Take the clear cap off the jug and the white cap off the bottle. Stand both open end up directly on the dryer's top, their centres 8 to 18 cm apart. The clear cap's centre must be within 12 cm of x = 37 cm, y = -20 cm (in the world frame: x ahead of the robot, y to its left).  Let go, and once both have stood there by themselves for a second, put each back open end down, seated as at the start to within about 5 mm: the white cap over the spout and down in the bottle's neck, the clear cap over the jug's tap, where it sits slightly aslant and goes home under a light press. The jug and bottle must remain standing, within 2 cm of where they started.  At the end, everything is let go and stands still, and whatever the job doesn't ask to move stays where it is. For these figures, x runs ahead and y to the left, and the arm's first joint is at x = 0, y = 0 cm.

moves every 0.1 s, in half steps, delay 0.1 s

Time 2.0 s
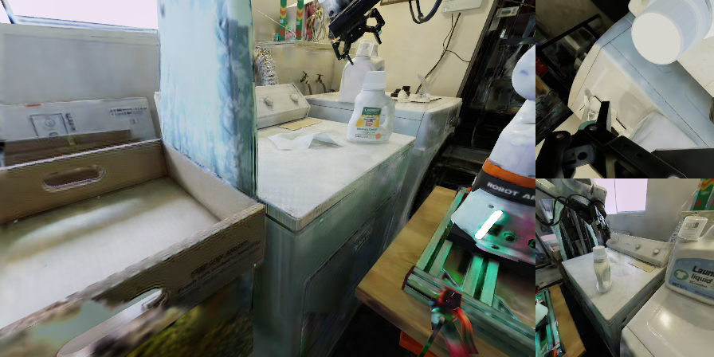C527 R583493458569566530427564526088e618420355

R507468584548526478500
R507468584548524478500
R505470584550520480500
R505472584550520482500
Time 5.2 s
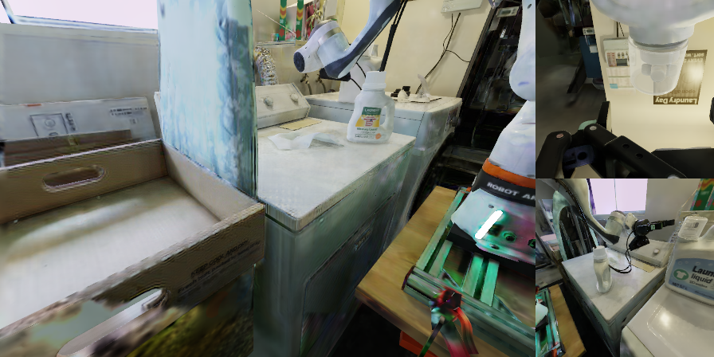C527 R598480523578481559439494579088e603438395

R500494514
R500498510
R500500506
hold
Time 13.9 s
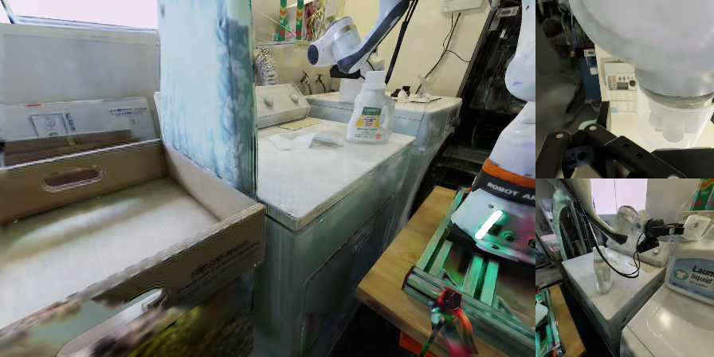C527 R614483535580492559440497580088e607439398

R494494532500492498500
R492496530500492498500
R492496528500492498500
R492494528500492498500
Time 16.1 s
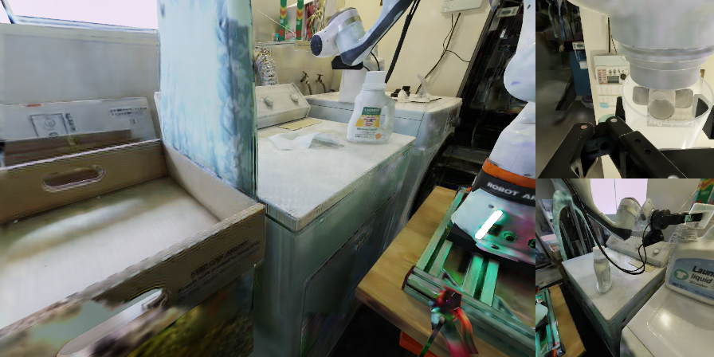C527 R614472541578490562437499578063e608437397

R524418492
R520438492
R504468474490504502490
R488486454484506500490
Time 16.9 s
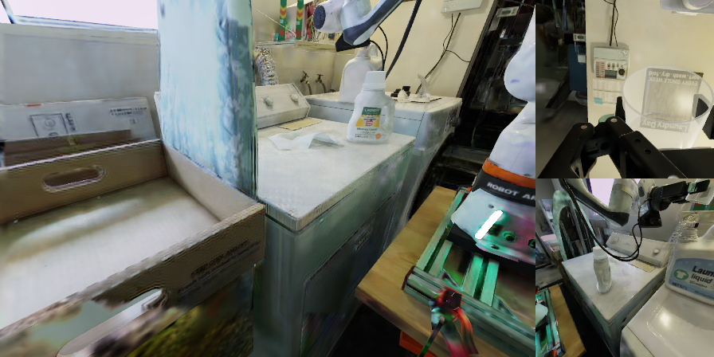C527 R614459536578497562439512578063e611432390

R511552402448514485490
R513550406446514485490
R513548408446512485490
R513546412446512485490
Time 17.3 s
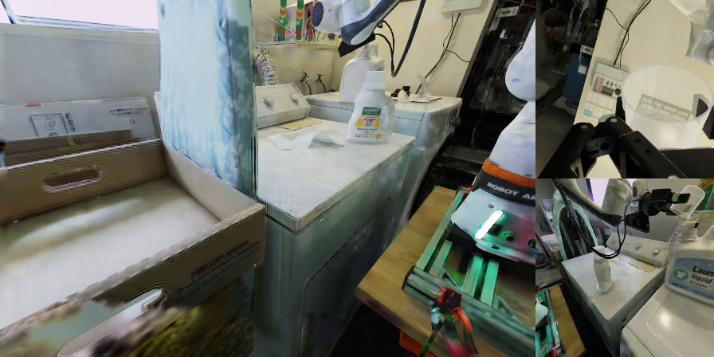C527 R613467526581507558444538574063e611430385

R513546414446512485490
R513544416446510485490
R511544418446510485490
R511544420446510485490
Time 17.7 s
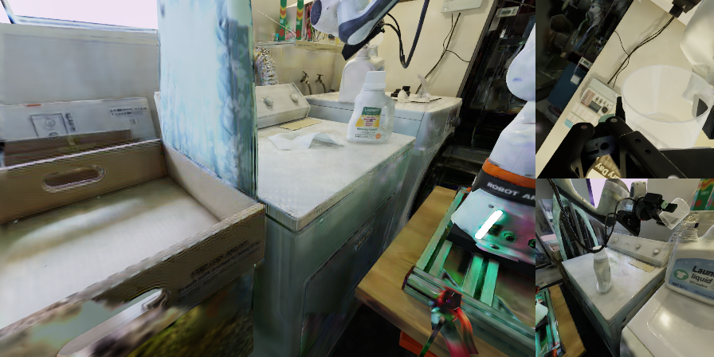C527 R614474519584516552450561561063e612428383

R511544422446508487490
R511544424444508487490
R511542424444508487490
R511540426444508487490
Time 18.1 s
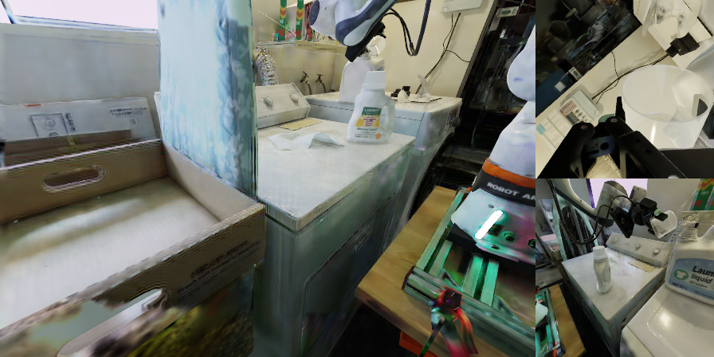C527 R614482512586524545456579542063e611428382

R509542428444506487490
R507542430444506489490
R507544432444506489490
R505546434444506489490
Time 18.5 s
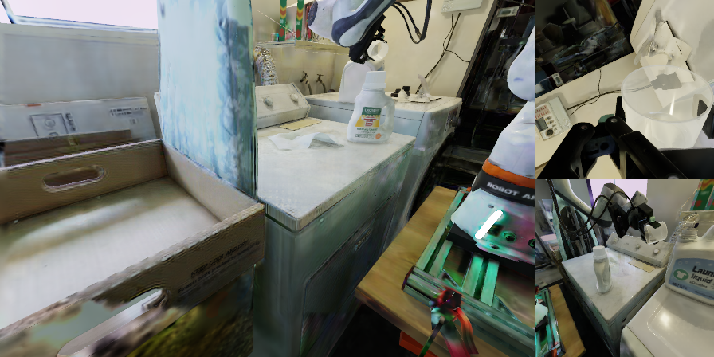C527 R615488505588531537461590518063e611428382

R505548438444506489490
R503550440444506489490
R503552442444506489490
R501552444444508489490
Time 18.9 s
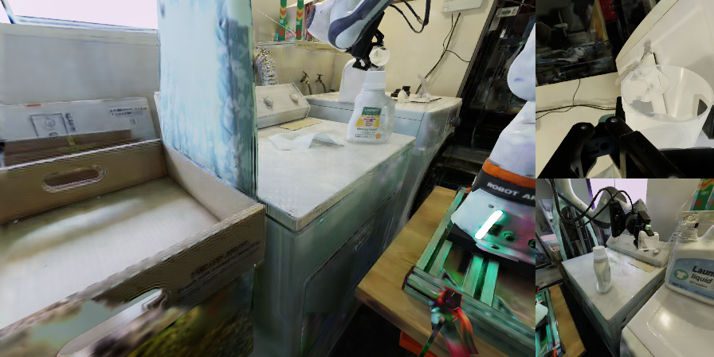C527 R615495499589536528465593491063e610429383

R501550446444508491490
R499548448444508491490
R498548452444508493490
R496548452444508493490
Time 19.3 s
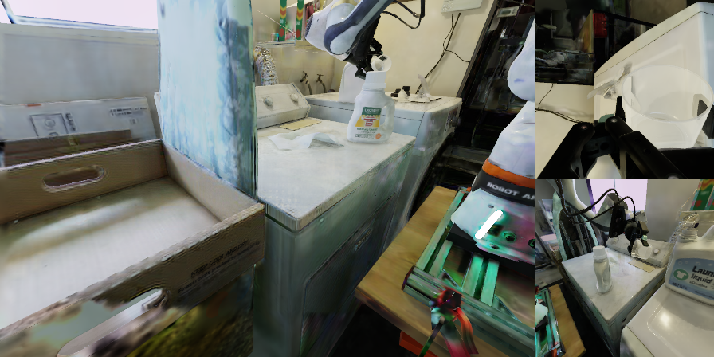C527 R615505493591538517470587461063e608431387

R494550454442508495490
R494550454442508495490
R494550456442510497490
R494552456444510497490
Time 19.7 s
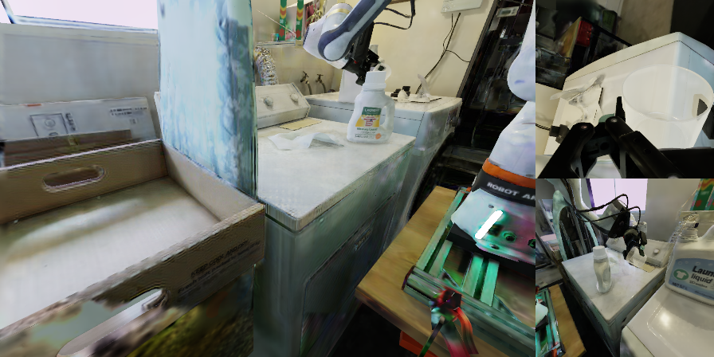C527 R615512489591540507472575440063e607434391

R494554456444512499490
R494554456444512499490
R494556456442512499490
R496558458442512501490
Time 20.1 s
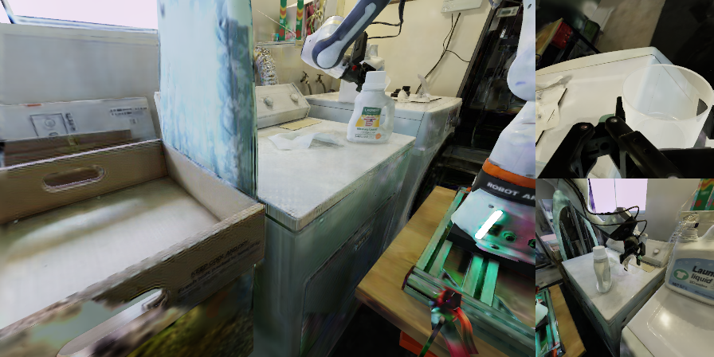C527 R615521484592540494471555422063e604439396

R496562458442514503490
R496566458444516503490
R494570458444516505490
R494574458444518505490
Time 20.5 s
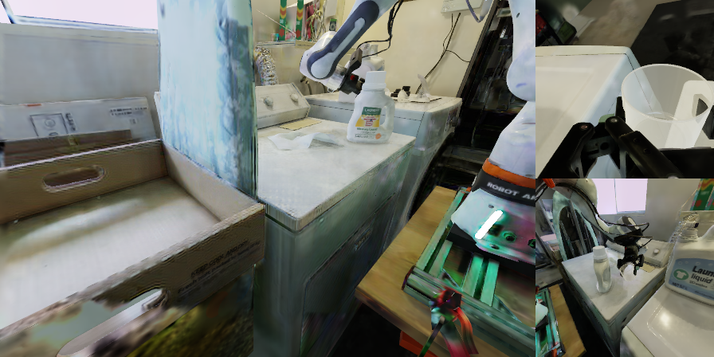C527 R614531479591538481469530410063e602445403

R492576462450516504490
R492572468458516504490
R492562472468514502490
R492536478480514500490
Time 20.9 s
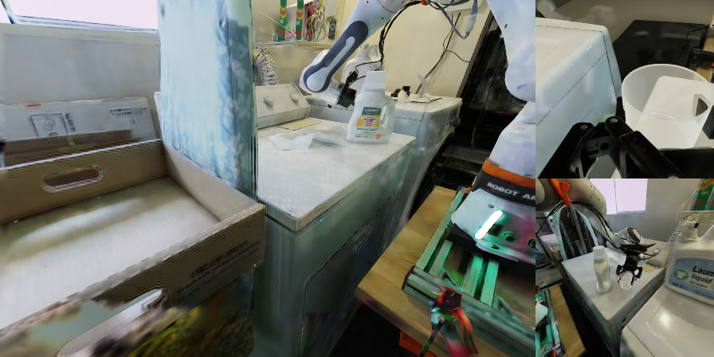C527 R614545475588534468465504406063e600455410

R492526480488512498490
R492518482494510498490
R492518482496510498490
R494516482496510498490
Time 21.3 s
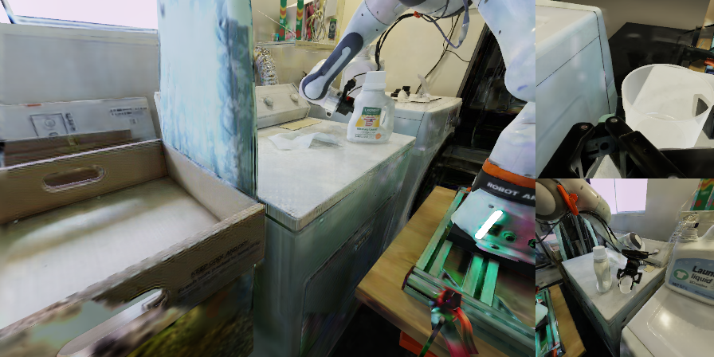C527 R614550475588534466464500407063e599459413

R494514482498508498490
R496514484498508498490
R496514484500508498490
R496512486500508498490
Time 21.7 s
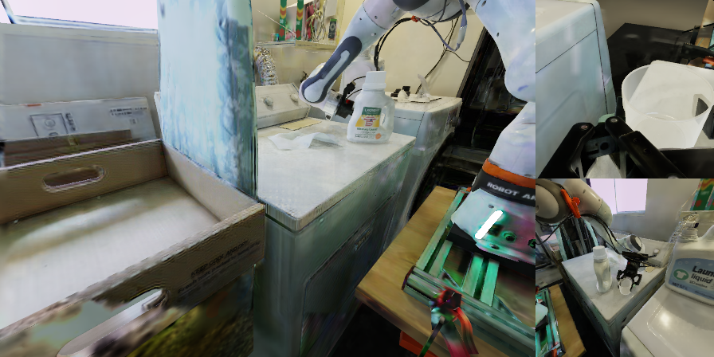C527 R614553474588533465463499407063e598461414

R496512486502508498490
R496514486502508498490
R496510486502508498490
R494508488502508498490
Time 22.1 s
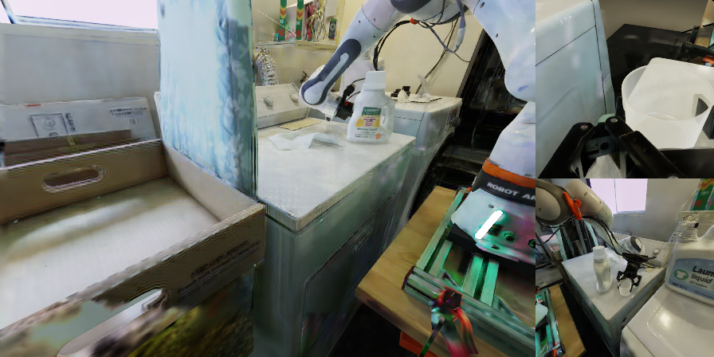C527 R614554474588532465463498407063e598462415

R494504488504508498490
R494502488504508498490
R496502488504508498490
R496502486504508498490
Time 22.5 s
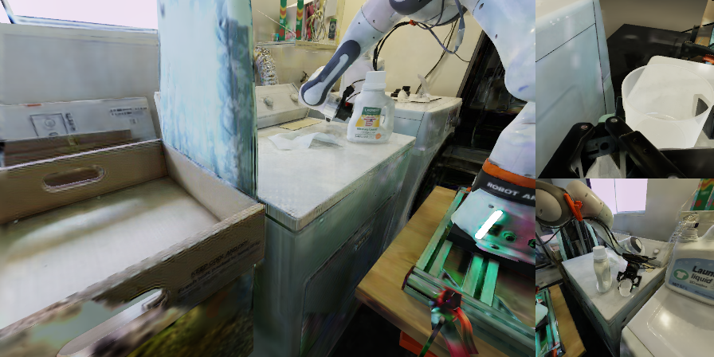C527 R614555474588532465463498407063e598463415

R496500488502506498490
R498500490
R498498490
R500498492
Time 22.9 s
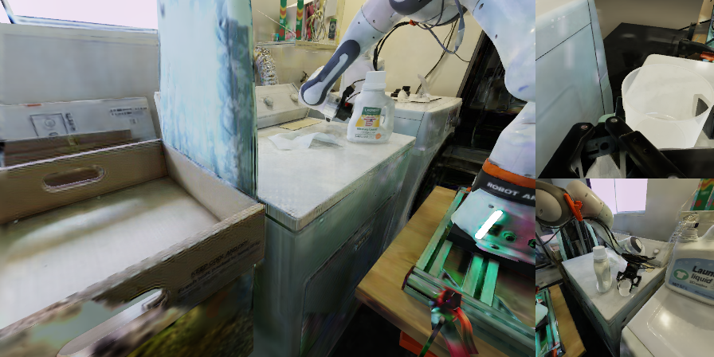C527 R613555473587533463461500408063e598463415

R500498496
hold
hold
hold
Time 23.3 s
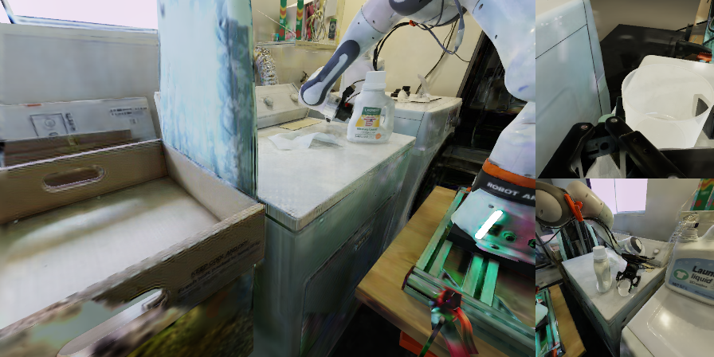C527 R613555473587532462460499408063e598463415

hold
R500500500
R500502500
R500502500500500500525
R500502502500500500525
R500502502500500500525
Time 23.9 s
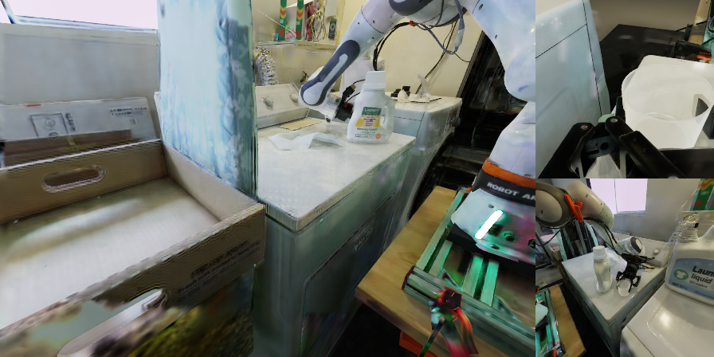C527 R613555473587532462460499408067e598463415

R500502500500500500518
R502502500500500500509
hold
hold
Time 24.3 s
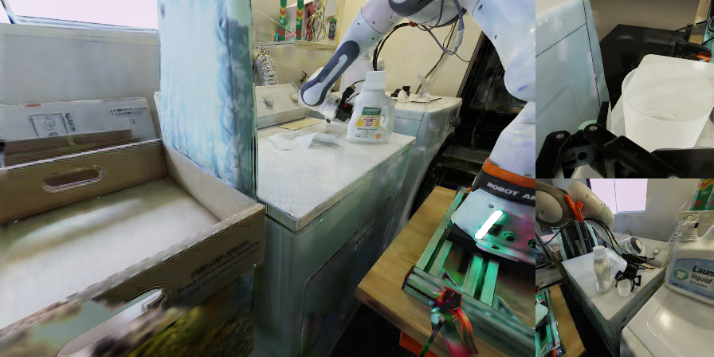C527 R613556473587532462460499408088e598463415

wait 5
R488474506
R474450512
R458420516504500500500
R446400521
R434408515518494502500
R428424509534492502500
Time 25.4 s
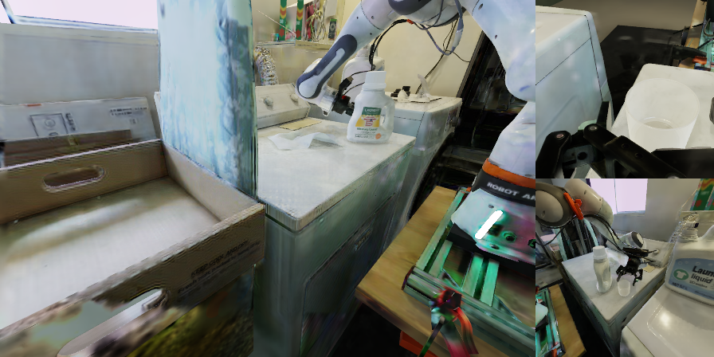C527 R608547475586533462459503409088e597462414

R426446499546492500500
R428460495552492499500
R436476493554494501500
R442484491556494503500
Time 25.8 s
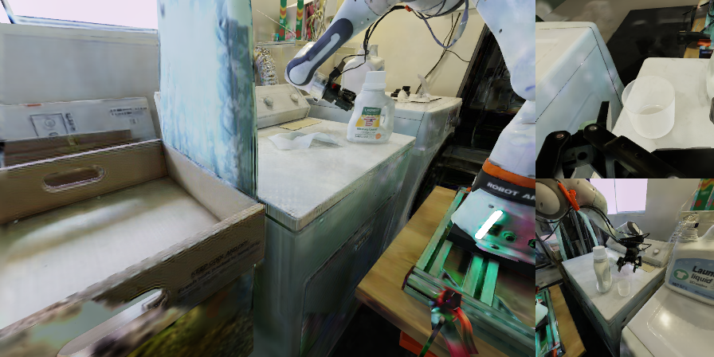C527 R596538477587540472461523411088e593457409

R450488488556494503500
R452488488558494503500
R454488488558496503500
R456488488558496501500
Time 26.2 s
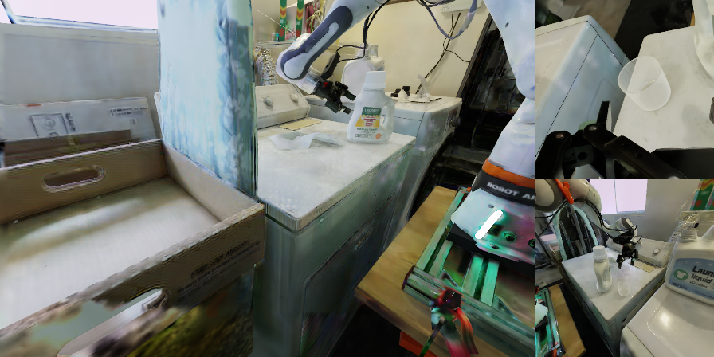C527 R586537476587547484460547421088e591452404

R458488490558494501500
R460488494558494501500
R462486496558494499500
R464486496560494499500
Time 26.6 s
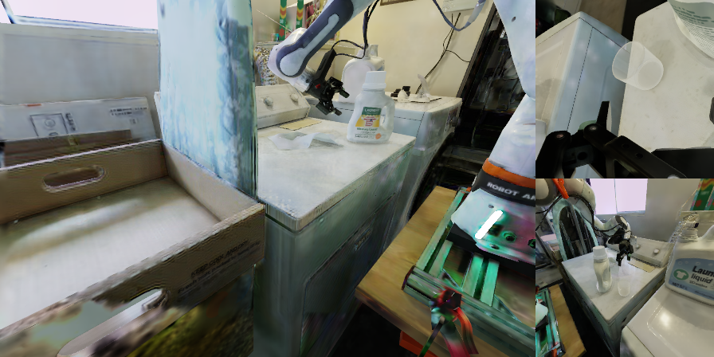C527 R577536475586551498458569441088e590448398

R464484494560494499500
R466484492560492499500
R468480490560492499500
R470478488558492499500
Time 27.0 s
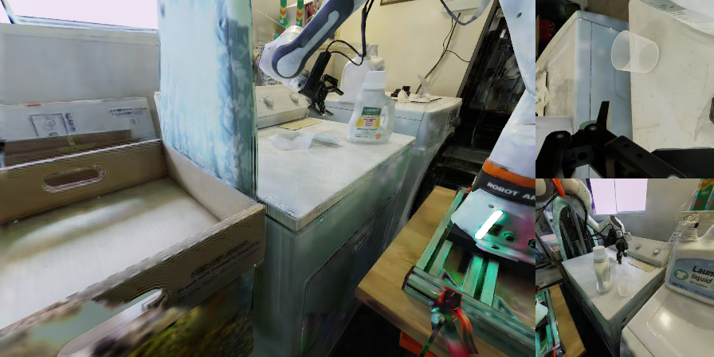C527 R570536473586550510457581461088e588446395

R474476484558492501500
R476474482558490501500
R480472478558490501500
R484470474558488501500
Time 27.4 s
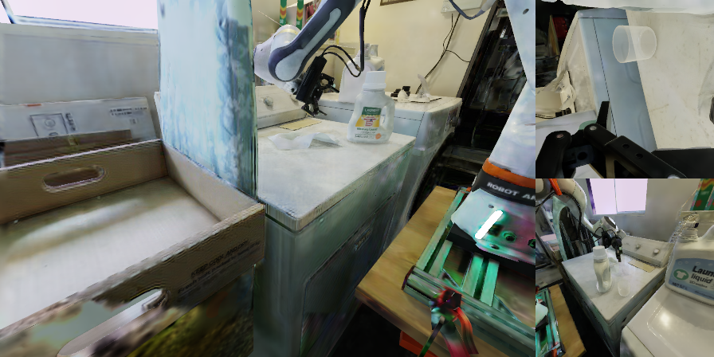C527 R564533470586546523456589487088e586444390

R490468470558488501500
R496466468558486501500
R504464466558486503500
R510462464558484503500
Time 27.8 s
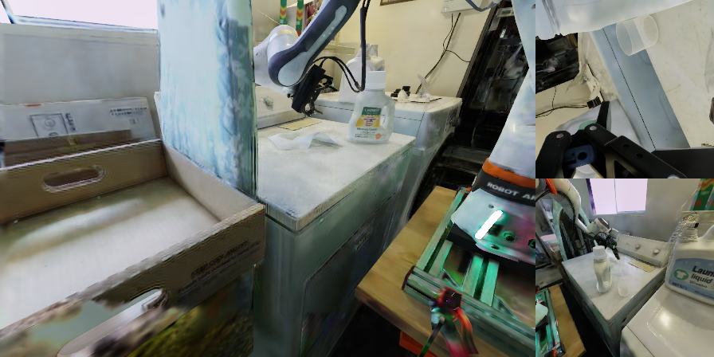C527 R560531465585538537455588513088e585441384

R516460462556484503500
R520460460556482503500
R524458460556482501500
R526456458556482501500
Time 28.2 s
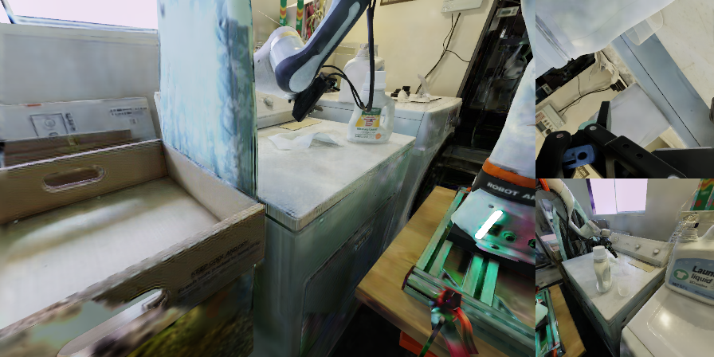C527 R560527459582528550451580536088e586437378

R528456458556480503500
R528456458554478503500
R530456458554476503500
R532454456554476503500
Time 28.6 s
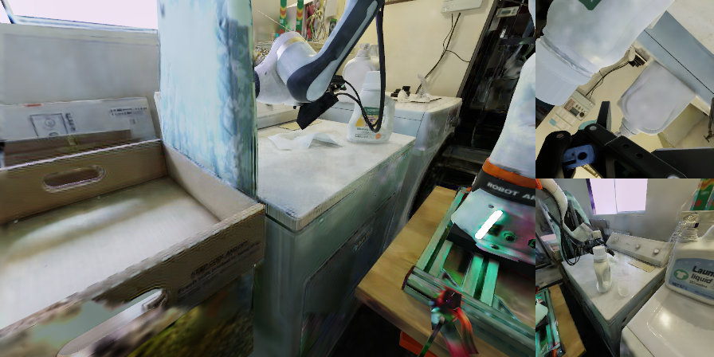C527 R561523453578515561446565554088e587434373

R532456456552474505500
R532456456552472505500
R532456454550472506500
R532456452550470506500
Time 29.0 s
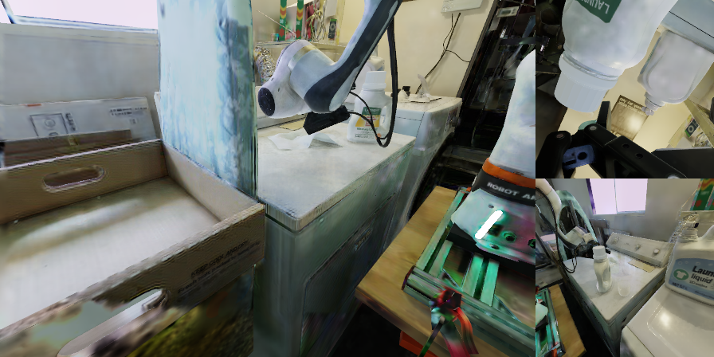C527 R565519446572500569439546565088e588432369

R532456450550468508500
R534456450548468508500
R534458452544468506500
R532460458538470504500
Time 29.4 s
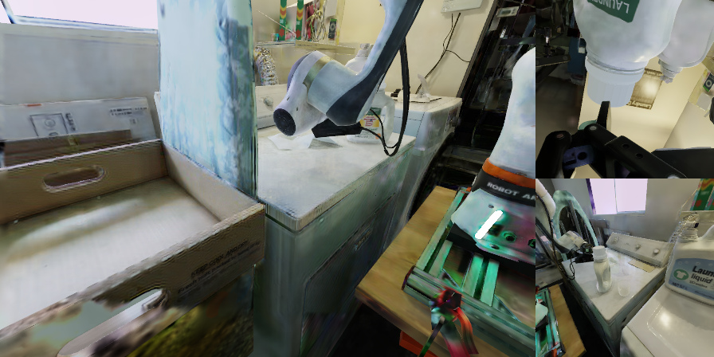C527 R570514438564482575428522566088e589431365

R528466464530474504500
R522470474522478502500
R520478482518480500500
R518482490516482500500
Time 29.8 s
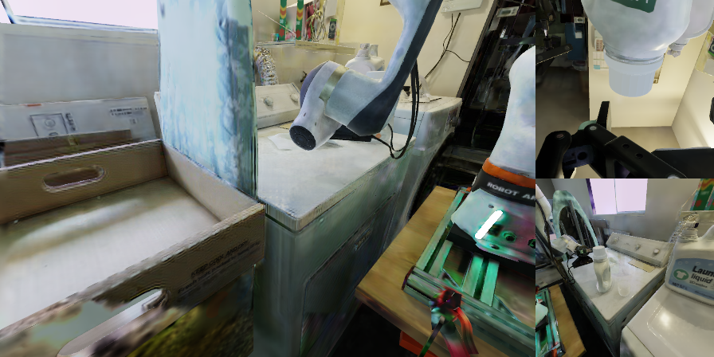C527 R573512433559474577423511563088e589430363

R520486492514484498500
R520490494514484498500
R518492494514484498500
R514494494512484498500
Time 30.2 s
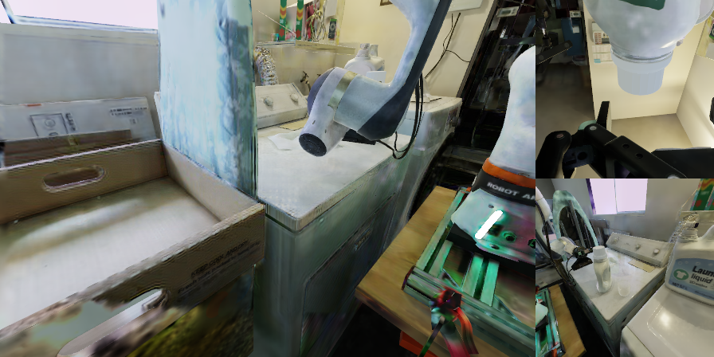C527 R576511432556469577420504560088e590430363

R508494496508486496500
R502494498504490494500
R500494500502492492500
R498494500502492492500
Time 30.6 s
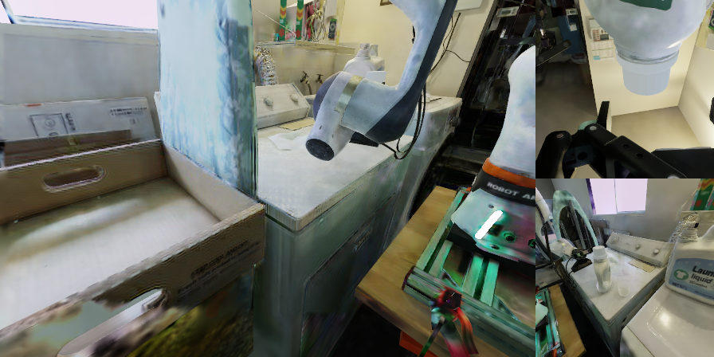C527 R577511431554467577418501558088e589430362

R498494500502492492500
R498494500500492492500
R500496500500494494500
hold
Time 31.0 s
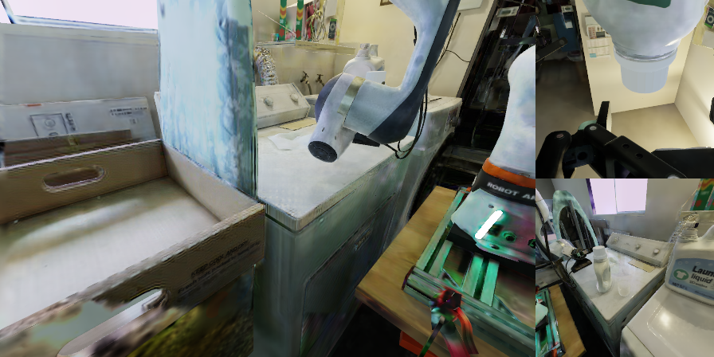C527 R577511431552466578417502556088e589430362

R500496502
R500496502
R500496502
hold
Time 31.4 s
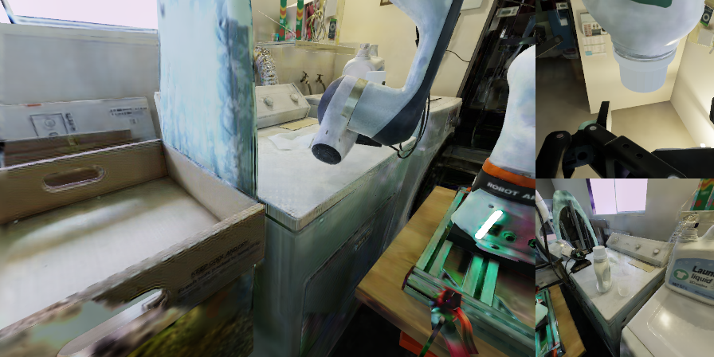C527 R577511431550465579416503554088e589430362

hold
hold
hold
hold
hold
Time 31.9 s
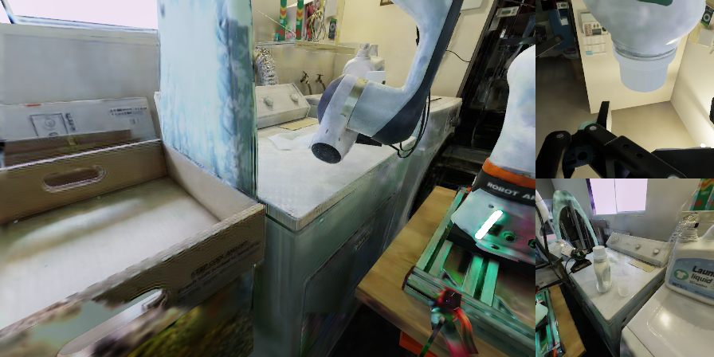C527 R577510431550465579416503555088e590430362

hold
hold
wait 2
R520506522
R538508546
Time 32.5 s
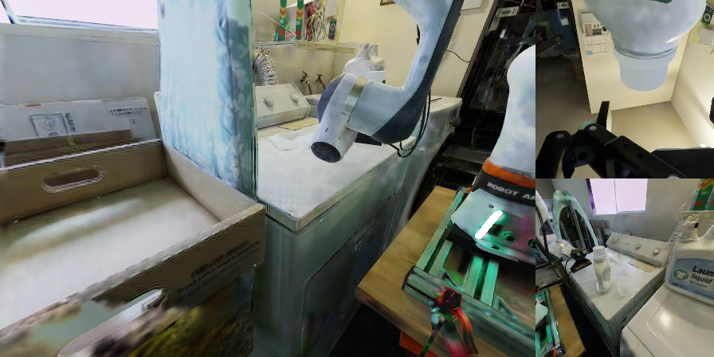C527 R577510431550465579416503555088e590430362

R545508552
R557510565
R561510571
R553510561
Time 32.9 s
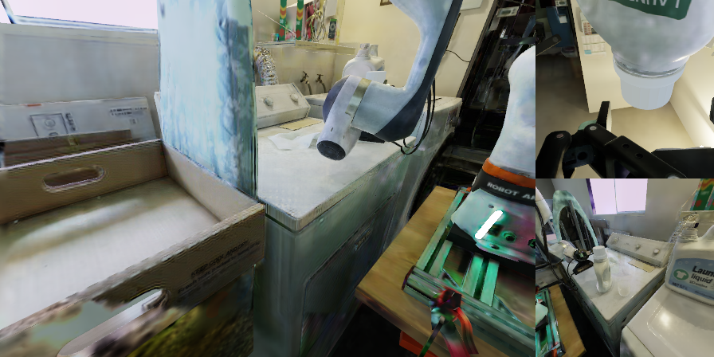C527 R582510439550463579417505555088e591429364

R551510556
R544508550
R532508536500500506500
R522508522500500506500
